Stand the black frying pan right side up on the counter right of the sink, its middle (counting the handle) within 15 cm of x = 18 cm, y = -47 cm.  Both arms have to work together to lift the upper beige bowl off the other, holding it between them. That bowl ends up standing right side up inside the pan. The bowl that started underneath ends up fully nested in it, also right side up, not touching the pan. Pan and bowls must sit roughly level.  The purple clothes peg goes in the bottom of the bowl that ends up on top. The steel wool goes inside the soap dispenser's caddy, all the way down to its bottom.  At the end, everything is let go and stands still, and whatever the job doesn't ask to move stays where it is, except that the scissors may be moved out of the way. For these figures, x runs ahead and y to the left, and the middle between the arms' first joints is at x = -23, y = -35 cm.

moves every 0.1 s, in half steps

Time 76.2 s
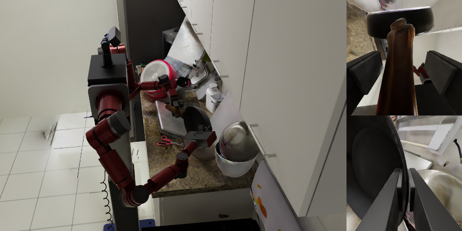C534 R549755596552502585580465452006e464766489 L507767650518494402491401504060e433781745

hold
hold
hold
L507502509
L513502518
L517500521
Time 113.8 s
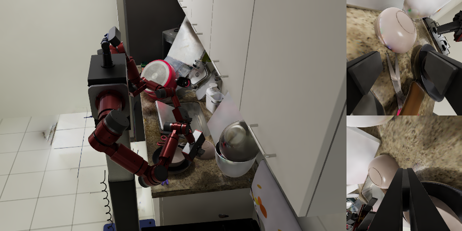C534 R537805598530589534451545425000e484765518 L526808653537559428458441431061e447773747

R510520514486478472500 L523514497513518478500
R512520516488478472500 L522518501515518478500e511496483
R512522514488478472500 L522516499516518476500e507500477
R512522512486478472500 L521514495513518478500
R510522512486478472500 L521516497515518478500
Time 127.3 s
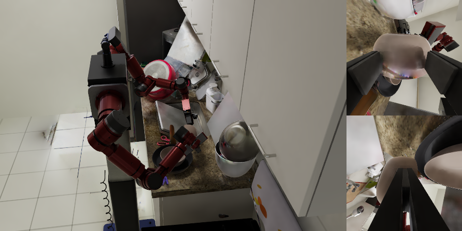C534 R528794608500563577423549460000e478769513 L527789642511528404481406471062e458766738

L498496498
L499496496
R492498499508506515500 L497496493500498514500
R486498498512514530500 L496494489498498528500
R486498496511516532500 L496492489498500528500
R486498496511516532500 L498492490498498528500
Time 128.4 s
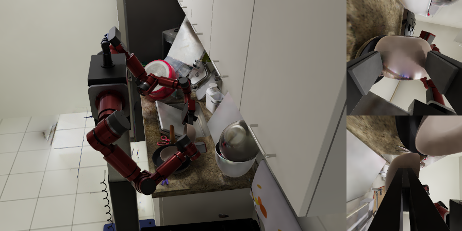C534 R523792605495548588401506491000e470773510 L525788639502530405527408472062e463761736

R487496492507518533500 L498492486500496526500
R487494494507518533500 L498492486500496526500
R487496492505520533500 L498494486502496527500
R487496492503520533500 L496494485502494527500
R487496492503518533500 L496494483502494525500
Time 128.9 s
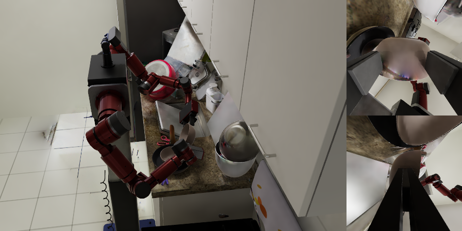C534 R520791602497542591404474509000e465776507 L524787637499532405550418472062e465758735

R487494492503518533500 L496496485502494525500
R489494490501518533500 L496494485502494527500
R489496490501516533500e482510501 L494496485502494527500
R489496490501516535500e481508503 L492498485502492525500
R489496492499516536500 L490500486502490527500
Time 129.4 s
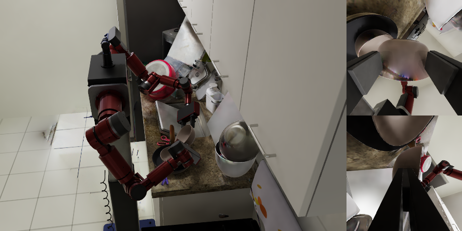C534 R518790600499541591420445524000e461777506 L523787635498535406571435474062e466757735

R489496492499514534500 L490502488504488527500
R491498491497512534500 L488504486504486527500
R492500489495510536500 L484506485504486529500
R494500489493508535500 L480510487504484529500
R494502489493506535500 L478512487506480527500
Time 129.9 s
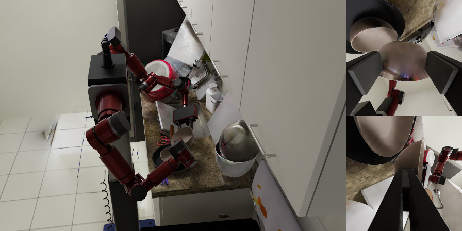C534 R516790596494545589447423535000e462776505 L519789632502539408589457484062e464760738

R497502495497502520500 L485508492504488517500
R498504498496502516500 L483510493502492512500
R495506495491502523500 L481514491501484518500
R495506493491500521500 L479514493501484518500e470534496
R497508495493498519500 L479514493501486518500e466538487
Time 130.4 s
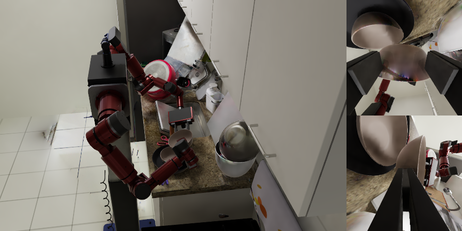C534 R515791595487548587462417541000e466774505 L515792631507542410595471493062e460764740

R497510495491498517500 L477514489501486518500
R497510495491500517500 L477516491502486516500
R496508497494500515500 L481514493500490512500e466532483
R496510499494498511500 L481516493500490512500e461536474
R498514500492496511500 L481516489500488514500
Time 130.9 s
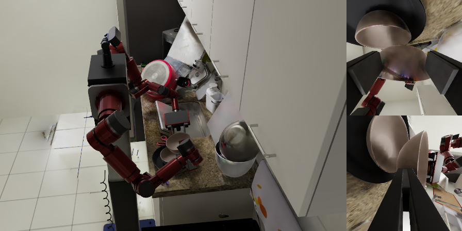C534 R514795593478552582475416547000e471772506 L510797629512546412599486506062e451773736

R496514499492496513500 L479518491500488512500
R496512499492496513500 L479518493500488512500e457532475
R496510499493496509500 L483514493499490510500e458530470
R496512499493498507500 L483512491499490510500
R494516501493496509500 L481518493499490510500
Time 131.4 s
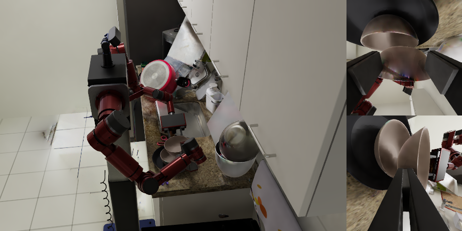C534 R513799592471556577482417553000e475770508 L505802628517547414599495516062e442779732

R494518501493496509500 L481520493499490510500
R496516501495496507500 L481520493499490510500e456522469
R494518501497494506500 L481518491499490506500e451522464
R496518501498492502500 L481518491497490504500
R494518501498492502500 L483518493497492504500
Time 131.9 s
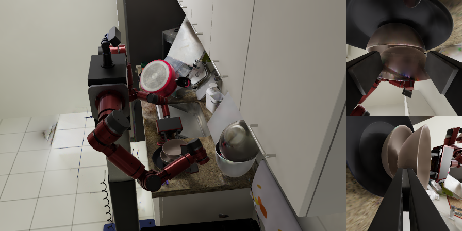C534 R512804592464558573483419556000e478769511 L501807627522548415597500525062e431784726

R494518501500492502500 L483520493499492504500
R494520501500492500500 L483520493500492502500e447514464
R495514503500494500500 L487514494500494500500e453510463
R496514501500494500500 L487514492498492502500
R494518501500492500500 L485518494498492502500
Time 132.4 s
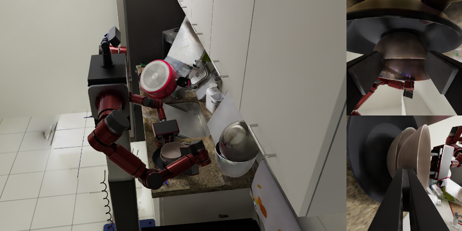C534 R511809592459558570479419555000e479769513 L497812626527548417595501531062e421786721

R493512503 L488512496
R503502492 L494502501
R511500481 L497498506e487502492
R513494478 L496494512e487502492
R513486480 L498486512
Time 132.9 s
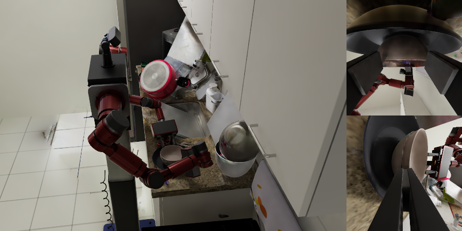C534 R512809589458558570479419554000e480767513 L496812627528548417595501533062e417787719

R510490487 L499490508
R507486491 L499486508
R506478489 L497480510
R508474489 L497476510
R508474489 L497476510
